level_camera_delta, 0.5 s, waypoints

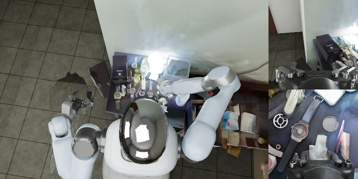R 187 1440 404, -4 100 8, 91 0 41, 50. L -290 1191 362, 26 61 75, 95 0 -32, 103. Camera 1590, 0 95 31, 100 0 0

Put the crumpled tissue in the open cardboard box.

R501462500500500500458
